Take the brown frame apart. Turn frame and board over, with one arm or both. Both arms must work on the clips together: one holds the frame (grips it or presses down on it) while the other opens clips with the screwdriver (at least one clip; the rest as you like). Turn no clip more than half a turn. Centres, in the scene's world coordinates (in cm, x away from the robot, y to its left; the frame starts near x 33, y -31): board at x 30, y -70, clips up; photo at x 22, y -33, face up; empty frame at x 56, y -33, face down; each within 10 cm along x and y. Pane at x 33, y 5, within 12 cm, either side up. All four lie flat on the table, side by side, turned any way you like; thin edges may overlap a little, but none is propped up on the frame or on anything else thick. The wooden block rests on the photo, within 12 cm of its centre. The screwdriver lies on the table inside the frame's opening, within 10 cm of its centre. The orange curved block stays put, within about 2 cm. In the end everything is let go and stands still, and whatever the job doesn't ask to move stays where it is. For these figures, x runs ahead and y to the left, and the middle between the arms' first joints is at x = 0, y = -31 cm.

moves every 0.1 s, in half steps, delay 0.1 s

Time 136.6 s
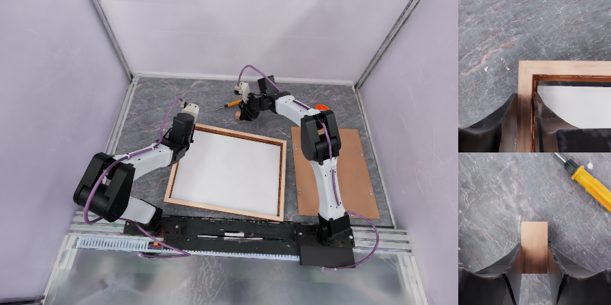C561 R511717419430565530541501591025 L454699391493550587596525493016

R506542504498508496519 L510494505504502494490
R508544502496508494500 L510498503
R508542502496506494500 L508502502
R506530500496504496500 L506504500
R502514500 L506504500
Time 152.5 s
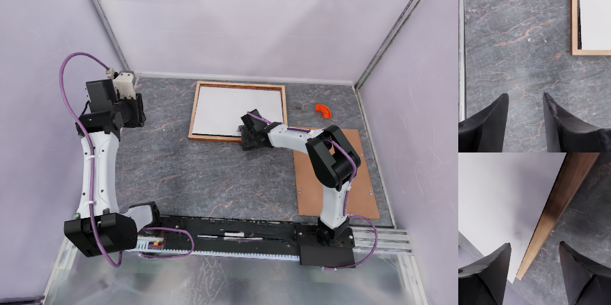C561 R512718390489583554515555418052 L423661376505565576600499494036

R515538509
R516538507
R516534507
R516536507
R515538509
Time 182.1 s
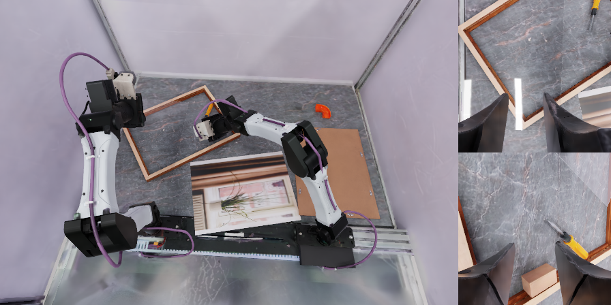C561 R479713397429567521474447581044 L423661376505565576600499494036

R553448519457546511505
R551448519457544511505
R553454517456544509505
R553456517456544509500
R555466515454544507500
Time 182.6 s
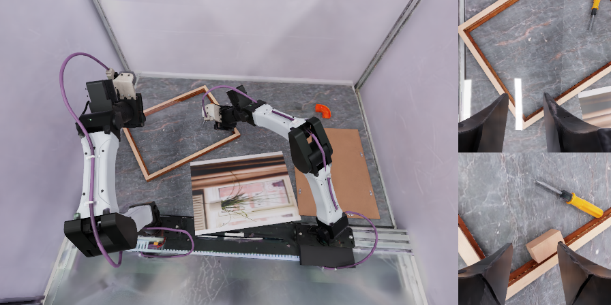C561 R488709404432569526498462592049 L423661376505565576600499494036

R557478511450544507500
R557490509448544505500
R556504507446544505500
R560522506444542503500
R558528505446540501500
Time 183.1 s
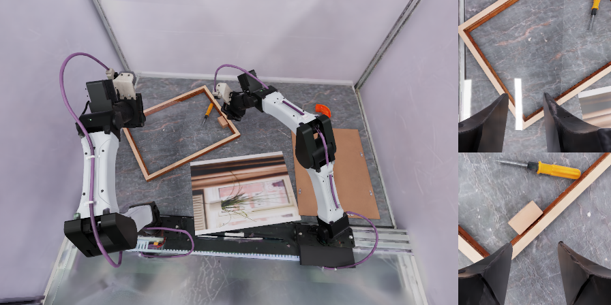C561 R498703412436570531525480595049 L423661376505565576600499494036

R546524497454530501500
R534524494464520502500
R523522491474510502500
R518520493480504501500
R512518493482502501500
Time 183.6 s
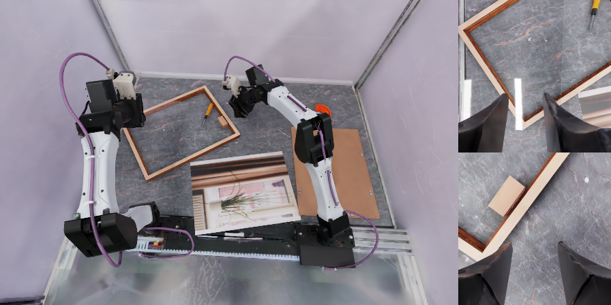C561 R507707417441575530540494592049 L423661376505565576600499494036

R510514493484500503500
R508510494486500503500
R506510492486498505500
R504508492486498505500
R503508490486498505500
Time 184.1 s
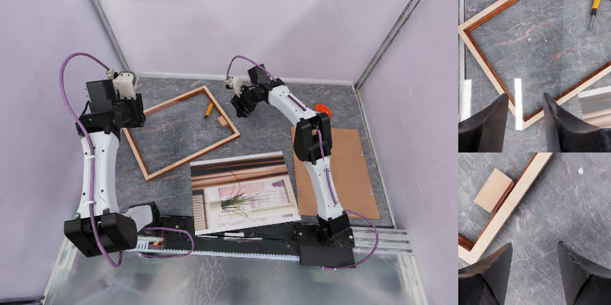C561 R509709420442576530542496591049 L423661376505565576600499494036

R501506486486496505500
R497502482488496505500
R493498480488494505500
R491498479488494505500
R491498479488494505500
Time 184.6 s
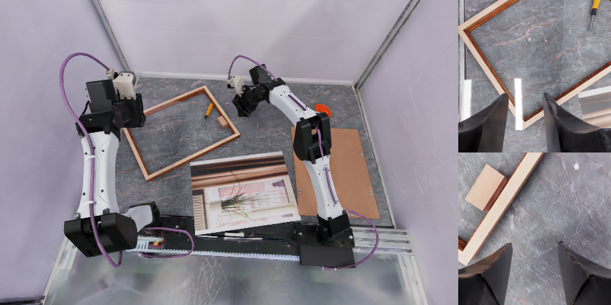C561 R511710421443576530543496590049 L423661376505565576600499494036

R491500479488494505500
R493502480490496505500
R495502484492496502500
R497502490
R500500494
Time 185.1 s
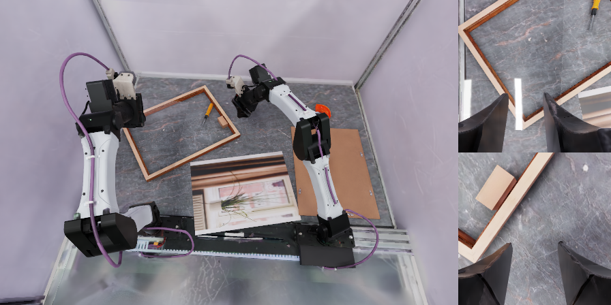C561 R510710419441576525541502591049 L423661376505565576600499494036

hold
hold
hold
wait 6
L480522493488514507505
L461546486477526513505
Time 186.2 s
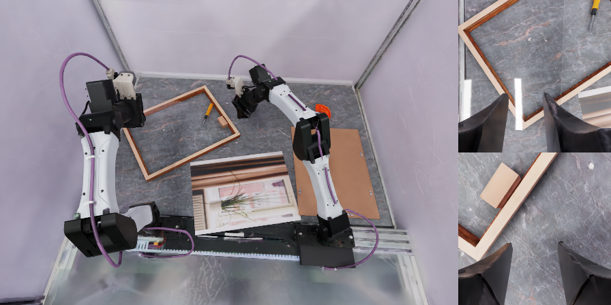C561 R510710418440576524540502591049 L423661376505565576600500494037

R485496513506516504500 L447568479467540520509
R467492526508530508500 L446578475461550522506
R456492535513544511500 L454574475461558522509
R446482537515552513500 L454566473463560522505
R436474536517556515496 L454566473463560522509
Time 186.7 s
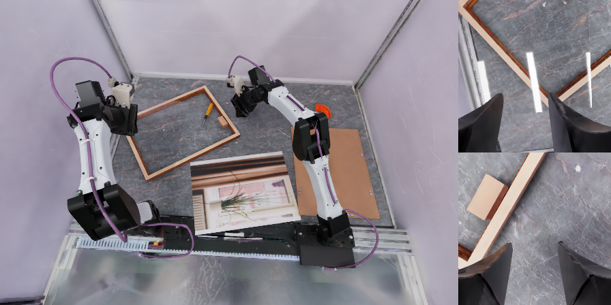C561 R508713422442575533551501586049 L411674372508580559597507476049

R432456540519558517500 L452568471461560522506
R437448548523560519494 L452568469461560522509
R443452549521562519500 L446568469459558522505
R447464551521562519495 L440570466459556524509
R447474551519560519500 L436570466458556527506
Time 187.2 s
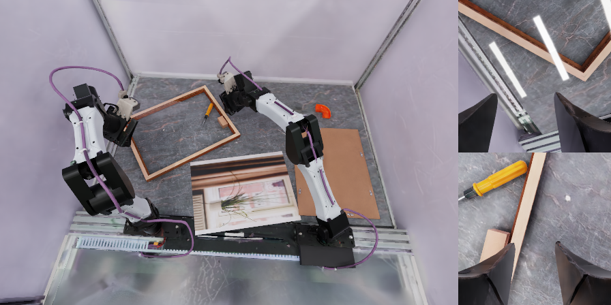C561 R497711427451568555573498568043 L401688369513593535584509446061

R453500547515548515500 L436570464458556527509
R464524536511534511500 L434568462456556527506
R476536528506524508500 L438574464459550524508
R483536523504516504500 L442582465461546522500
R485522521506512506500 L460588470471534514500
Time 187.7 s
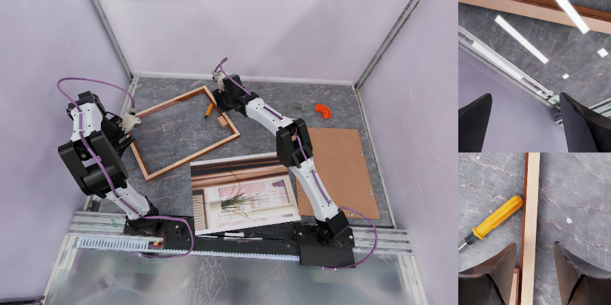C561 R490715434460563567585499552041 L389703365503600509561505421075

R483512515508510506500 L476592475479524509500
R486508507506508506500 L487582481486514505500
R486512507506508504500 L493572488492508502500
R488524503504506502500 L496556492494506500500
R490534501502506502500 L498546492494504500500
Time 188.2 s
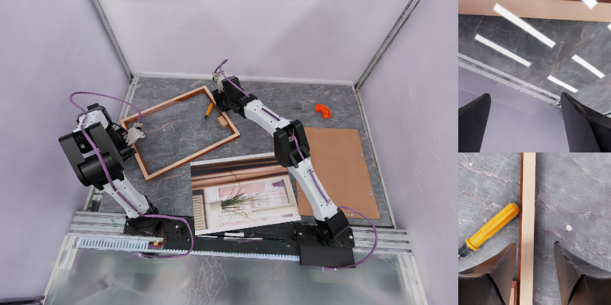C561 R489716436460560569586499551041 L386716363500600503554502416075

R490532499502506502500 L499538488492504498500
R492526496502506502500 L501536486492502498500
R492522494 L505536482490502497500
R494520494 L507538480490502497500
R494514494500506500460 L507532478490502497500
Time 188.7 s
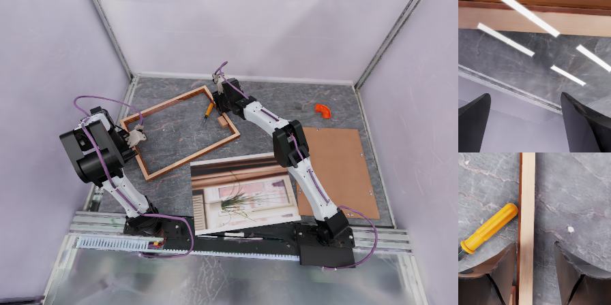C561 R489719436460560569586499551041 L385720365498600504553505416075

R494514494502506500460 L507526478490502497500
R494512494500506500474 L507520478490502497500
R500512496500504498487 L507518478490502495500
R502512494498502498487 L509518477488502495500
R502512494498502498487 L509516477488502495500
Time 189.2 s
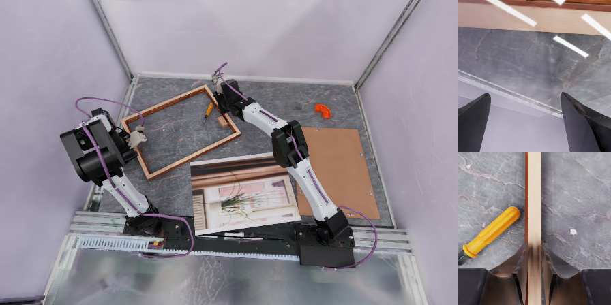C561 R488719436460558571587499549014 L384722365498600504553505415075

R502512494 L509514479490502495500
R504512492496502496490 L509514479490502495500
R504512492494502496490 L509512481492500494500
R504512492494502496490 L511512483492500494500
R504512492494502496490 L511512483492500494500
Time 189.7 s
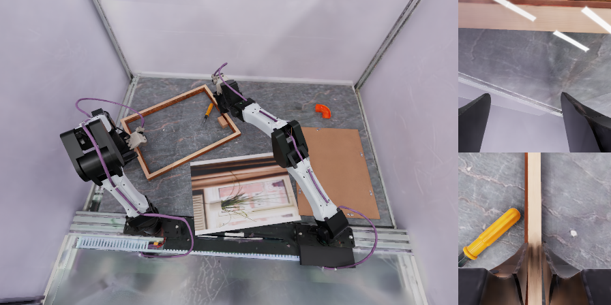C561 R488719437460557572587499549014 L384723364497600503552504415075

R504512492494502498490 L511512483492500494500
R504512492494502498490 L511512483494500494500
R504512492 L511512483494500494500
R504510492 L511512483494500494500
R504510492 L511512485494500494500
R504510494 L511512485494500494500
R518508497496504498490 L511512485494500494500
R532502502496508498490 L511512485494500494500
R548500505496512498490 L511514485494500494500
R567500508496516498490 L511514485494498494500
R589500511496522498490 L511514485494498494500
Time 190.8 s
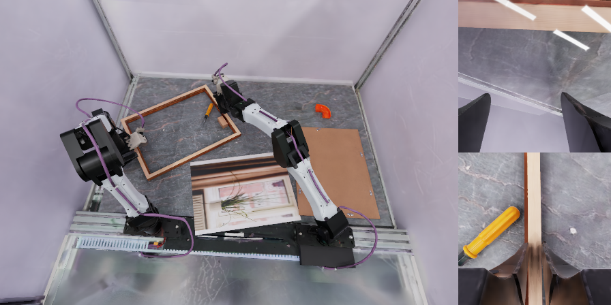C561 R488719436461557572588499548014 L384723364497600503552504415075

R605500514498524498490 L511514485494498492500
R623500519498528498490 L511516487496498492500
R638500526498532498490 L511516487496498492500
R650500533500534496490 L511516489496498492500
R660502536502538494490 L512516491496498494500
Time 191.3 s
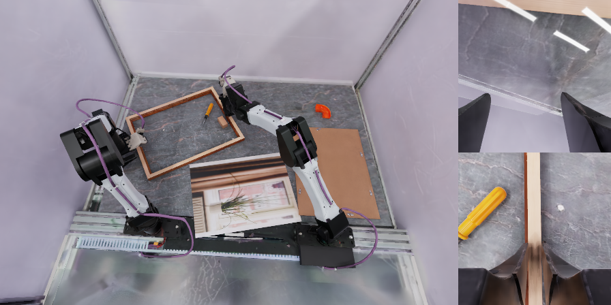C561 R495719432465559573591503541014 L384723363497600501552503415075

R643500540504532492490 L512514491498498494500
R649500539504534492490 L512514493498498494500
R653500539506536492490 L512514493498500494500
R640500536505532490490 L512514493498498494500
R652502537505536488490 L512514495498498494500
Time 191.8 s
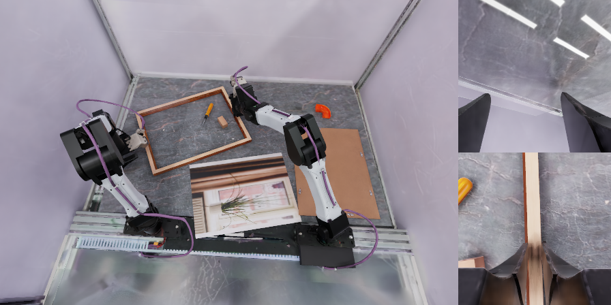C561 R508719431472560575595505532015 L384723363497600500552502415075

R500500500500500500490 L500500500500500500500
R500500500500500500490 L500500500
hold
R504500506
R504498508
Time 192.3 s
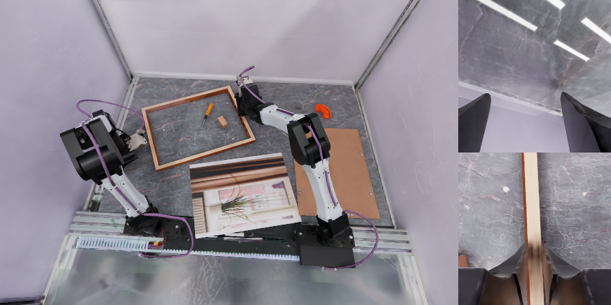C561 R511719432474560576596505528015 L384724363497600500552502414075

R519500509504500496490 L502504500500500496500
R533500510506500492490 L504506498498500492500
R549500511505502490490 L504506498498500492500
R563500514507504486490 L506506500498498492500
R583500515507510486490 L506506500500498494500
R599500514505516486490 L506506500500498494500
R619502517503520486490 L506506500
R636502522503524486490 L506506502
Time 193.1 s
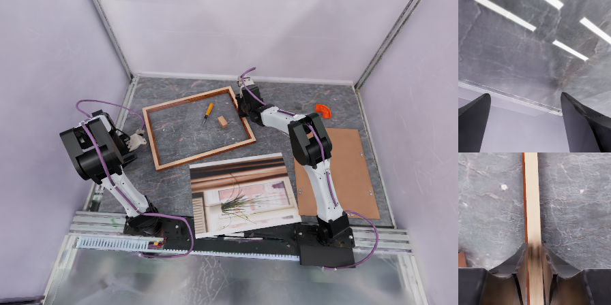C561 R513719431475559577596505528015 L384724362497600499552500414075

R648502525503528488490 L506506502
R656502527503532486490 L506506502
R658502527503534486490 L506506502
R658502525503534486490 L506504502
R658504521503534486490 L506504502
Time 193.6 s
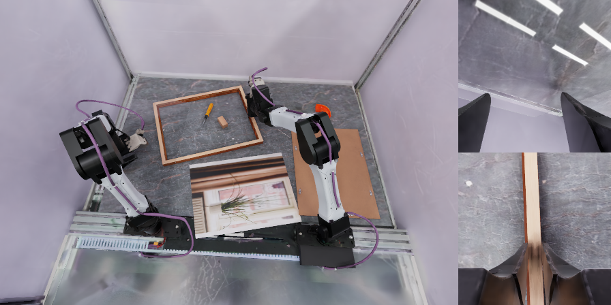C561 R525719431481559578598506519015 L384724362498600498552500415075

R661502518503536486490 L506504502
R663502516503536486490 L506504502
R661504514501536486490 L504504502
R661504510501534486490 L504504502
R655504507501532486490 L504504502
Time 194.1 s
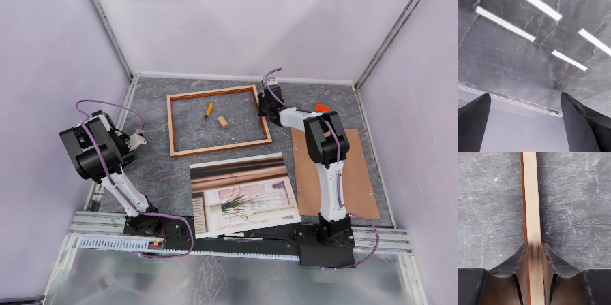C561 R538719432489559580599506509015 L384724362499600499552499415075

R636504504501528484490 L504504502
R626502504501526484490 L504504502
R616504503501524484490 L502504502
R614504501501522484490 L502504500
R616504501501522484490 L502504500
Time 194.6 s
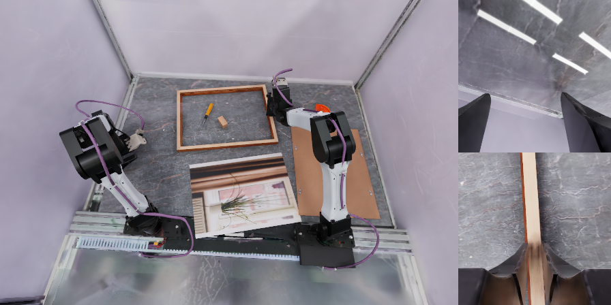C561 R547719432495559580600506502015 L384724362499600499552499415075

R616504501501522484490 L502506500
R612504501501520484490 L502506500
R608504500499520484490 L502506500
R606504500499518486490 L502506500
R604504500499518486490 L502508500
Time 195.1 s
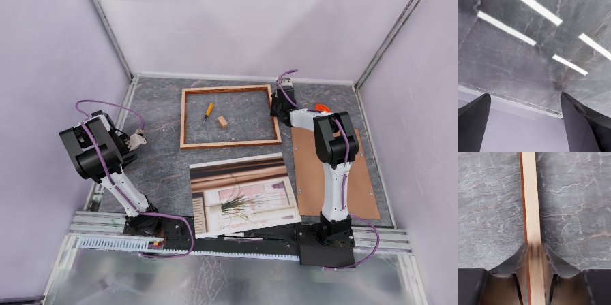C561 R552719431498559581600506499015 L384724362500600499552499415075

R600504500499516486490 L502508500
R594504500499516484490 L502508500
R588504501499514484490 L504506500
R586504501499514484490 L504506498
R584504501499514484490 L504506498
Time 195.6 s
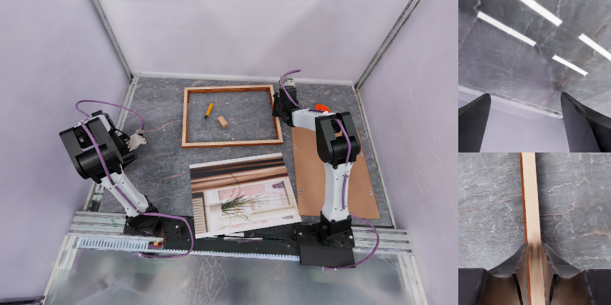C561 R554719431499559581600506497015 L384724362500600499552499415075

R584504501499514484490 L504506498
R584504501499514484490 L504506498
R584504501499514484490 L504506498
R588502501499514484490 L504504498
R592498501499514484490 L504502498
R590498501499514486490 L504502498
R500500500500500500490 L500500500
R500500500500500500490
R494500500 L500498500
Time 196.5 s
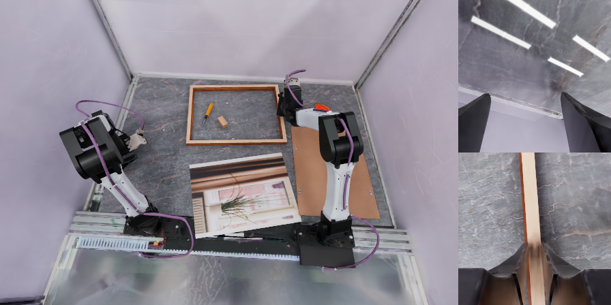C561 R560719432502559581600505494015 L384725362500600499552499415075

hold
R520498501500504492490
R536496500499508488490 L500496500
R540496500499508486490 L500496500
R544496499499510486490 L500496500
R552496499499512486490
R558496499499512486490 L500496500
R564496498499514486490 L500496500
R568496498499516486490
R574496498499516486490 L500496500
R580496497499518488490 L500496500
R584496497499518488490 L500496500
R576496497499516488490 L500496500
R564496498499514488490 L500494500
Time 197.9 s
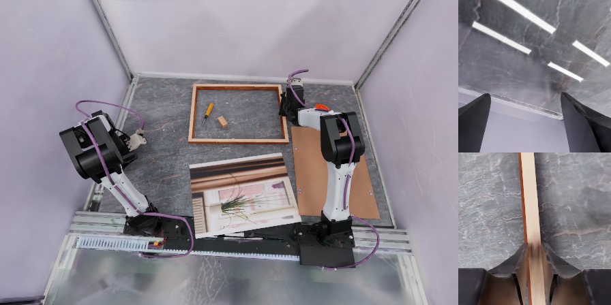C561 R565719432506560580599504489015 L385725362501600499552499415075

R546496497499508488490 L496492500
R532496496499504490490 L498492500
R530496496499504490490 L498492500
R530496496499504490490 L498492500
R528496496499504490490 L498492500
R526496496499502490490 L498492500
